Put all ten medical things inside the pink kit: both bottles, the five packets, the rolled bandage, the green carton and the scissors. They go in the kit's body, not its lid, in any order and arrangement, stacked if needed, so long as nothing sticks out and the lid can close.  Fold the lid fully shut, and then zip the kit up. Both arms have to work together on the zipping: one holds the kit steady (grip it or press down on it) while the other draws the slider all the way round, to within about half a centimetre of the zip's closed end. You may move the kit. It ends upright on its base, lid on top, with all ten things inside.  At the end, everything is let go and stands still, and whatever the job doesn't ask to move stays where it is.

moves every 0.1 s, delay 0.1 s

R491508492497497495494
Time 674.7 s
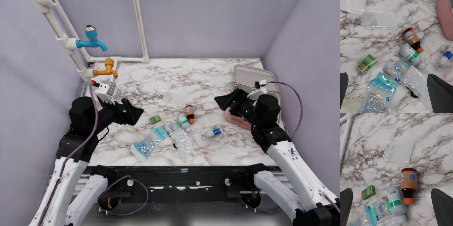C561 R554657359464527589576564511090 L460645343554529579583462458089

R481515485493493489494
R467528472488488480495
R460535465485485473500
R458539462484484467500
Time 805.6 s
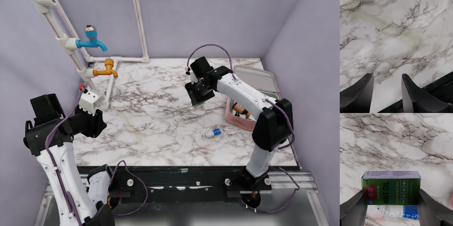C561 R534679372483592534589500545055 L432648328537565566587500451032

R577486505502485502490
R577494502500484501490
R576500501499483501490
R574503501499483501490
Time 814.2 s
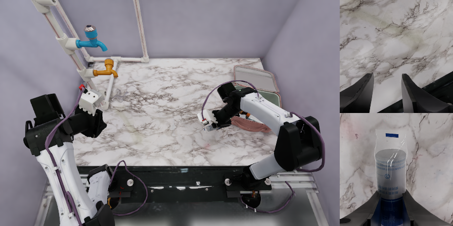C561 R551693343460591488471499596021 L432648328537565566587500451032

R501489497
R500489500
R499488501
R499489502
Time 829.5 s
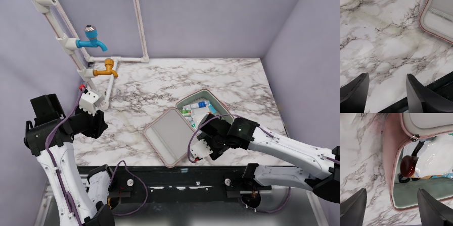C561 R542680321483595525446470579058 L433649328538565566587500450057

R443513478537522533500 L556525509516518487519
R448514483539521535500 L561523514520519485515
R450515484539519536500 L560517519522518483506
R458511489534517534500 L548507522520513485500
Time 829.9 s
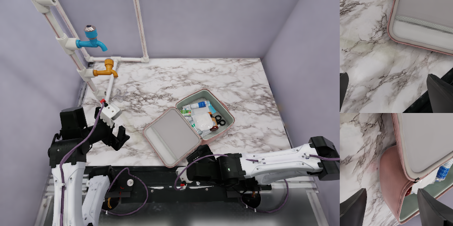C561 R529688309471579555457438566058 L450662326558555560574496432089

R464504491529514533500 L537500523518508487500
R473494497519512529500 L520490521515502491500
R481490500511509525500 L508487518512498494500
R488490502506507519500 L501486514509497497500
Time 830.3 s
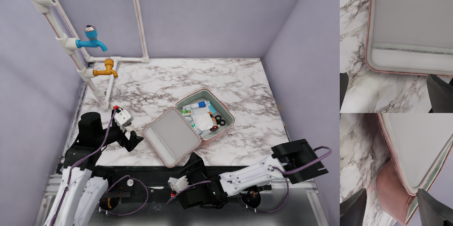C561 R521693305464556574472418549058 L462667329572541557564495423089

R491492502504505514500 L499490510506497498500
R493494501503504511500 L499494508504497499500
R494495500503503509500 L499496506504497499500
R495497500502502508500 L499497505503498500500
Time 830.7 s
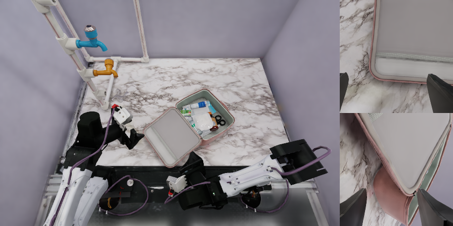C561 R520691306462551577482414548058 L462664331572537559565497424089

R497499500502501505500 L498499503
hold
hold
hold
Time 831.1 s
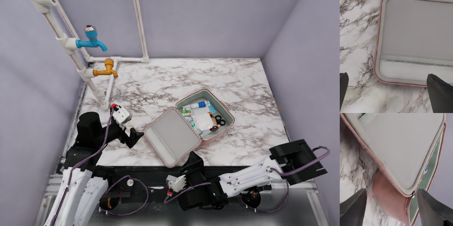C561 R519690306460547579488412546058 L462664332571535561566499425089

hold
hold
hold
R493509499499501499500
R485517498499502499500
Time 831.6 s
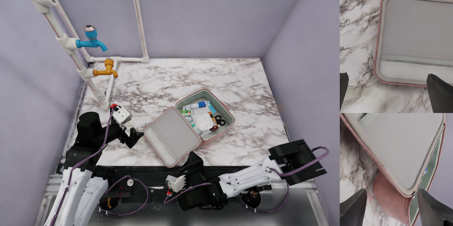C561 R519691306460547579488412546058 L462664332571535561566499425089

R477523499499503499500
R470521501499504502500
R466509510498503506500
R467500520497503507500
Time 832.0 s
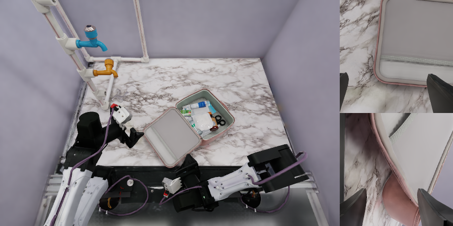C561 R515699306464548580483412545058 L462664332571535561566499425089

R470487524497502507500
R470479522497500507500
R474463512494501511482
R479448506491503516482
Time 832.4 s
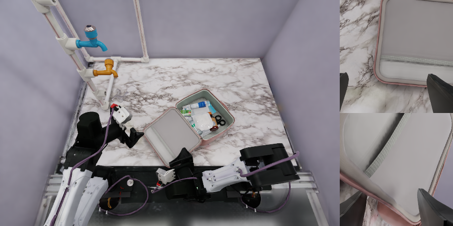C561 R510698313468546583490411545056 L462664332571535561566499425089

R489436504485509527487
R500433507482516536500
R513442511478521541500
R521452513476524542500
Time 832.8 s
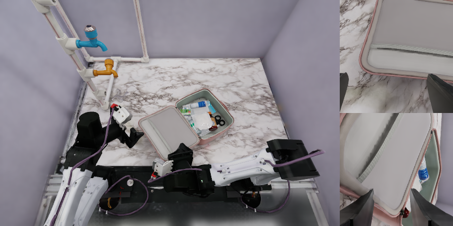C561 R507681315463544582517417553041 L462664332571535561566499425089

R527461515475524543500
R530465517475525544500
R534470518475524546500
R535475519475524546500
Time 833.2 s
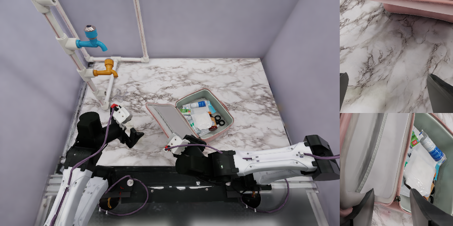C561 R516669321465545582562445556041 L462664332571535561566499425089

R537485519475523546500
R538495518475521545500
R537506516475520545500
R534511515475518545500
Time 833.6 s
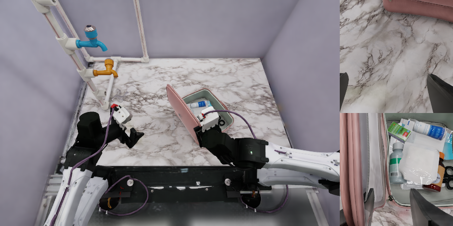C561 R530662329468544584592492539041 L462664332571535561566499425089

R528517513476517546500
R522519512477515547500
R513521509479513547500
R506518508482511547500
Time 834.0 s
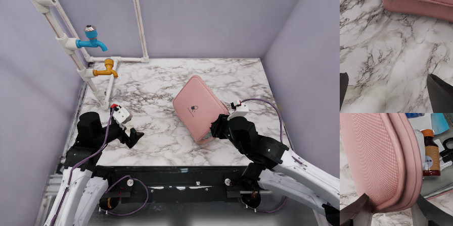C561 R546669336475549584593535507041 L462664332571535561566499425089

R500517506484509547500
R497516506487509547500
R498514501489509545500
R499510496491508543500
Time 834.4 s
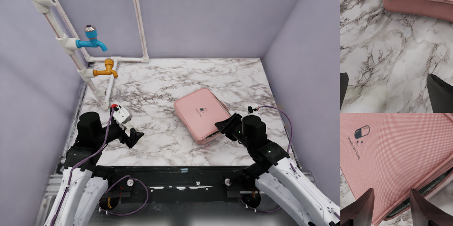C561 R554680339475553581571567478041 L462664332571535561566499425089

R501499485496503533500
R503490475500499524500
R498485466499490506486 L516500502501500498500
R494492458492484491486 L532500503502501497500
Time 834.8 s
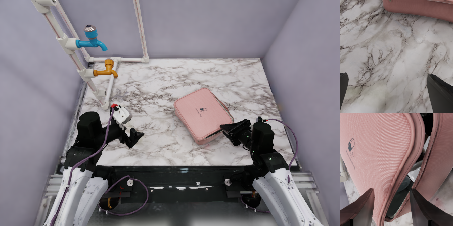C561 R559683337472548583546583467039 L462664332571536561566499425089

R487499459484479477490 L555501506504501495500
R485497463483476468500 L565502514505497493500
R486497471488479462500 L570500523506491491500
R491499479492484458500 L572494530508487489500
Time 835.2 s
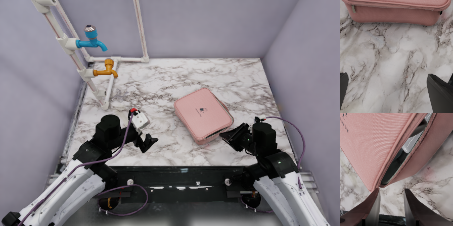C561 R554681326466563570565569469027 L481667328579536549553498415089

R489501486502492457500 L573488536511486486500
R486498494511498458500 L574482540512487483500
R479498502522505463500 L574476547513489481500
R476496509531510469500 L575467553514491479500
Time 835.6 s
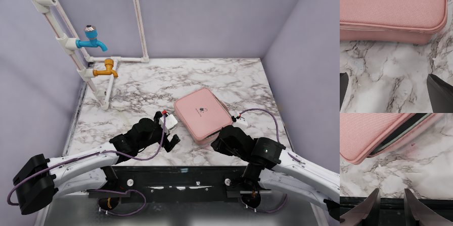C561 R545684317482577561594532486027 L504679332577540550554500416089

R472493514538513476500 L573462560514493478500
R467489516541512481500 L569465561513495479500
R471485516537510488500 L555470552511496482500
R477481515532508492500 L541474543509496484500
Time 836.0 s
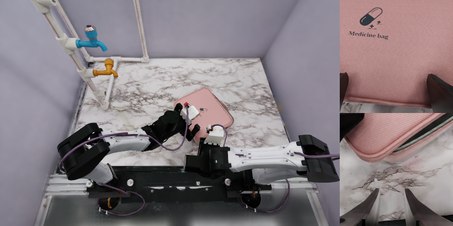C561 R533689317508558581599503488027 L526681347578530554557501418089

R491480512522505497500 L522472529507496487500
R500480509514503499500 L511470519506497489500
R505482506508501499500 L504471511505497490500
R505485505505501498500 L502474509504497491500
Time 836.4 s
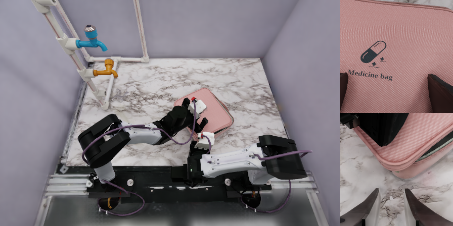C561 R528688320514540591599503483027 L533680354579525556558501418089

R505487503503500497500 L501476509504497492500
R504488502502500497500 L501477508504497492500
R504490502501500497500 L501479508503498493500
R503493501 L500483506503498494500
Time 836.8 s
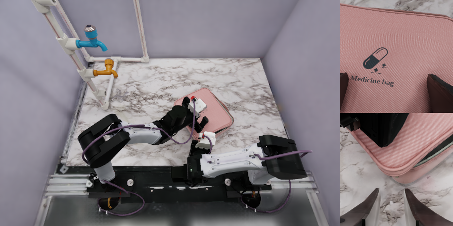C561 R529686321515537592598504483027 L534678355579521557558500419089

R503496501 L500488504502498497500
R502498500 L499493501
R501498500 L499496499
L499497499
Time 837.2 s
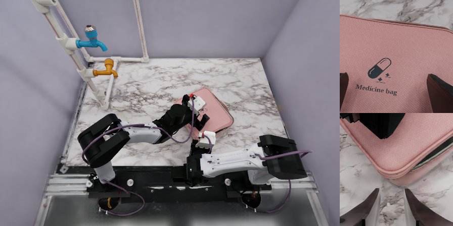C561 R529685321516536592599501483027 L534675356580517558559499419089

L499498499
hold
L500503498
L500504498
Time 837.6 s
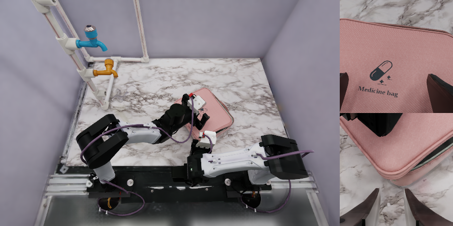C561 R530684321515536592599502483027 L534673356579516559560499420089

L500504499
L499504500
L499504499
L500504499
R499506504503500499500 L499519501
R498511509506500499500 L497533504499501501500
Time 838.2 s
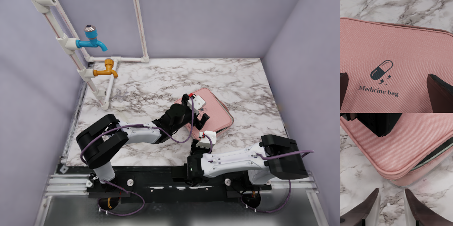C561 R530684321515536592599502483027 L534673356579516559560500420089

R497514512509500499500 L497543504
R498518515510500498500 L497552502
R501517515508500497500 L496549501
R502513514506500498500 L497537500
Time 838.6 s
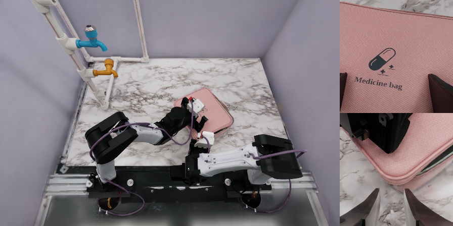C561 R528687323516531594598503483027 L534683358578518560561500420089

R502509513504500498500 L497525499
R502508512503499498500 L495525498
R503507509502499497500 L494525497498502503500
R502505506501498498500 L494526496497502504500
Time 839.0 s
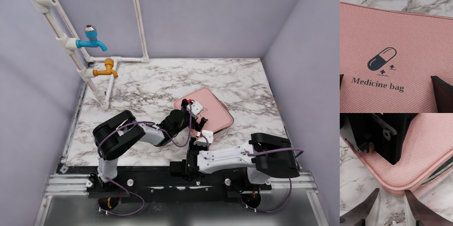C561 R529689327517528594598503481027 L535684358579512560561499420089

R501502503501498498495 L494526496497502504500
R502502502502498499495 L494526496497502504500
R503502501502499498495 L494525496496502504500
R504503501502500498495 L494524496496501505500
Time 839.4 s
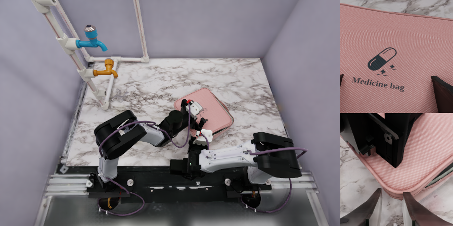C561 R528689328516529595598503483023 L535684358580510560560499420089

R503502501501500498495 L495524496495501506500
R503502501501500499495 L495524497495500507500
R503502500501500499495 L495523497495500507500
R502502500500500499495 L495522497495500507500
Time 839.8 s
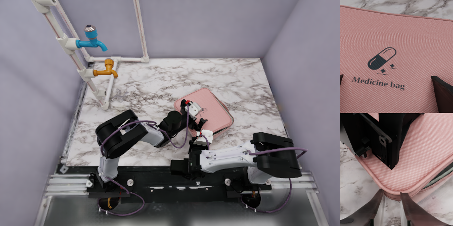C561 R529690328516527595599502483017 L535684358581508559559499419089

R499500500500500500495 L496521497495500507500
R499500500500500500495 L496520497495500507500
R499500500500500500495 L496520497495500507500
R499500500500500500495 L496520497495500507500
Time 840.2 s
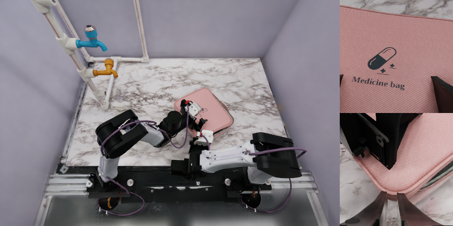C561 R529690328516527595599502483011 L535684358581508559559499419089

R499500500500500500495 L496520497495500507500
R499500500500500500495 L496520497495500507500
R499500500500500500509 L496520497495500507500
L496520497495499507500
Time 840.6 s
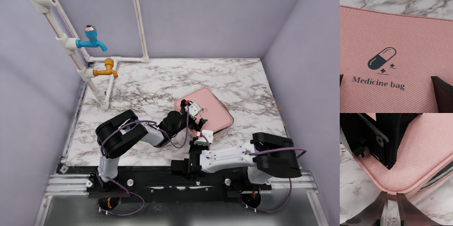C561 R529690328516527595599502483010 L535684358581508559559499419089

L496520497495500507500
L496520497495500507500
L496520497495500507500
L496520497495499507500
L496520497495500507500
L496520497495500507500
L496520497495500507500
L496520497495499507500
L496520497495499507500
L496520497495499507500
L496520497495500506500
L496519497495499506500
L496520497495499507500
L496520497495500507500
L496520497495499507500
R502500499 L496520497495500507500
R505501498 L496520497495499507500
R509501496499500501500 L496520497495499506500
R512501495498499501500 L496519497495499507500
R516501495497499502500 L496519497495500507500
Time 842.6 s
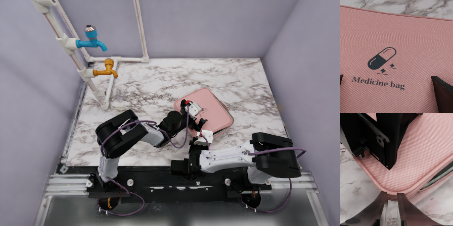C561 R529690328516527595599502483011 L535684358581508559559499419089

R519501494496498503500 L496520497495499507500
R519502494495497503500 L496520497495500506500
R517502495495495502500 L496520497495499507500
R515502496496494502500 L496520497495499507500
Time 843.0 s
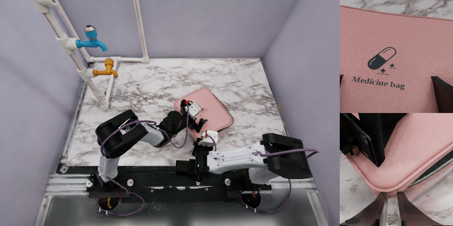C561 R532690327513530595599507485011 L535684358581508559559499419089

R513502497496493501500 L496520497495499507500
R511502498497493501500 L496520497495499507500
R509502499496493502500 L496520497495499507500
R507502500496492503500 L496520497495499507500
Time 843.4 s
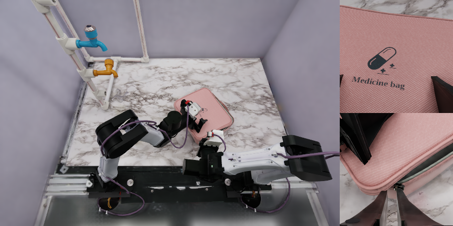C561 R536690326506533594599509490011 L535684358581508559559499419089

R506502500496491503500 L496520497495499507500
R504502500496491503500 L496520498495499507500
R502502499497490503500 L496520498495499507500
R501502500497489503500 L496520497495499507500
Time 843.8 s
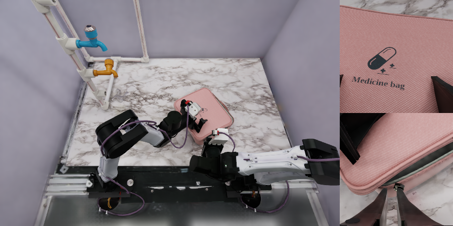C561 R539690326500536593599511496011 L535684358581508559559499419089

R501502500497489503500 L496520497495500507500
R500502500496488503500 L496520497495499507500
R498502499496487503500 L496520497495499507500
R498502499496486503500 L496520497495499507500
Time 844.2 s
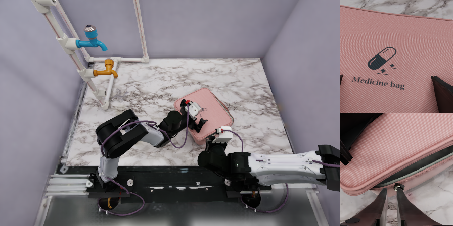C561 R542690327493539592599513503011 L535684358581508559559499419089

R497502499496485503500 L496520497495499507500
R496502499495485502500 L496520497495499507500
R495502498495484501500 L496520497495499507500
R495503498495484501500 L496520497495499507500
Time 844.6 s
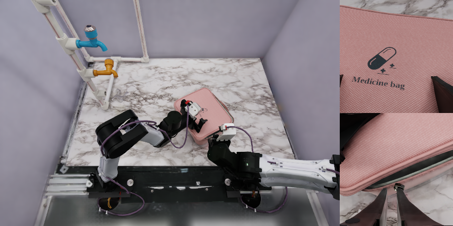C561 R544690328485542589598514510011 L535684358581508559559499419089

R495503498496484501500 L496520497495499507500
R495503498496484501500 L496520497495499507500
R495503498496485501500 L496520497495499507500
R495503498495485500500 L496520497495500507500
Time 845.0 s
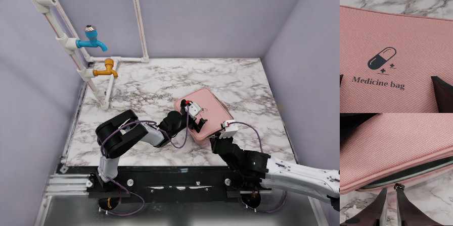C561 R546690329478546586597515517011 L535684358581508559559499419089

R496503499495486500500 L496520497495499507500
R496503499495486500500 L496520497495499507500
R497502499495486500500 L496519497495499506500
R496501499495487500500 L496520498495499507500
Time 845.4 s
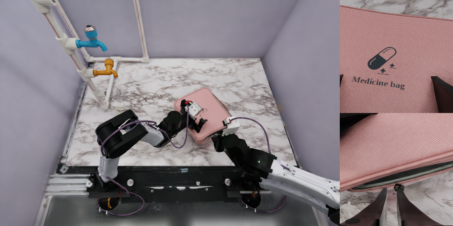C561 R548690330474550583596515522011 L535684358581508559559499419089

R496500499494487500500 L496519497495499507500
R497500500494488500500 L496519497495499506500
R498500500494488500500 L496520497495499506500
R498500501494488499500 L496519497495499507500
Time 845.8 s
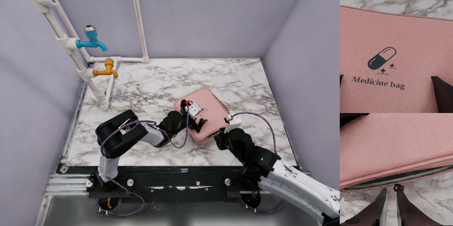C561 R551690331471555579596515525011 L535684358581508559559499419089

R498500501494488499500 L496519497495499507500
R499500501494489499500 L496519497495499506500
R501500502495489499500 L496519497495499506500
R502500502496490500500 L496520497495499507500
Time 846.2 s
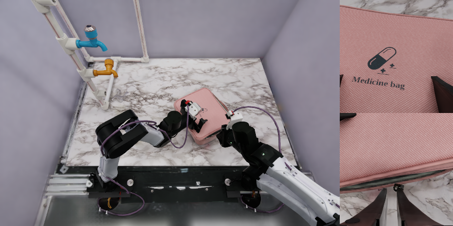C561 R554690333471561574595514526011 L535684358581508559559499419089

R503500503497490500500 L496519497495499506500
R503500503498490500500 L496519498495499506500
R504500503499490500500 L496519497495499506500
R504499503499489500500 L496519497495499506500
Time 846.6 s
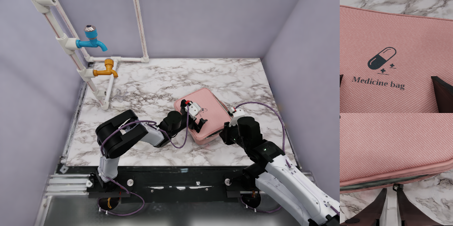C561 R558690335470564571595514528011 L535684358581508559559499419089

R504499503500488501500 L496519497495499506500
R504499504500487501500 L496519497495499506500
R503499504501487501500 L496519498495499506500
R503499504501486501500 L496519497495499507500
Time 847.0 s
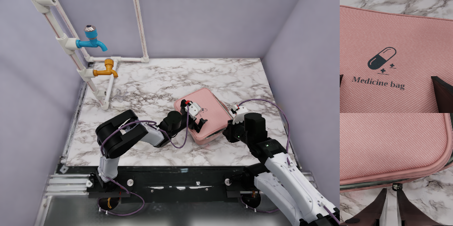C561 R562690337467565568594514531011 L535684358581508559559499419089

R503499504502485501500 L496519497495500506500
R503499505502484501500 L496519498495499506500
R503499505502483501500 L496519497495499506500
R503499506502482501500 L496519497495499507500
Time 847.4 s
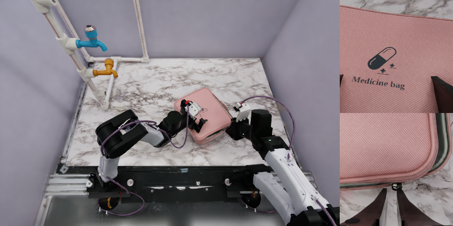C561 R566690339463566566592514537011 L535684358581508559559499419089

R504499507502483501500 L496520497495499507500
R504499507503484501500 L496520497495499507500
R503499506503485501500 L496519497495499506500
R499501502503487502500 L496519497495499506500
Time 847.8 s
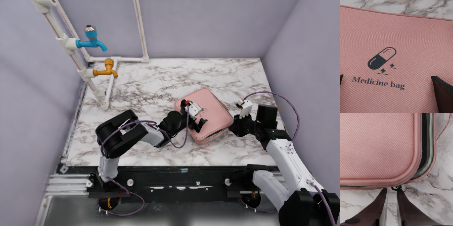C561 R570690343458567561588515545011 L535684358581508559559499419089

R495501499502490502500 L496519498495499506500
R493501497502492502514 L496519498495499506500
R492501496502493502513 L496519497495499506500
R492500496502493503511 L496519497495499506500
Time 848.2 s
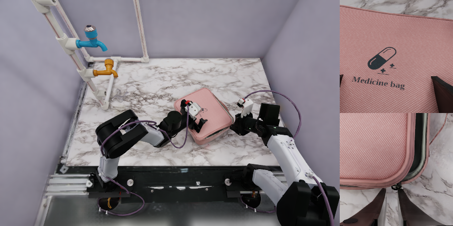C561 R571691343456567559586514549019 L535684358581508559559499419089

R492498499503494503500 L496519498495499507500
R492498499503495503500 L496519497495499506500
R492498499502496504500 L496519498495499506500
R498493494499501506500 L496520497495499506500
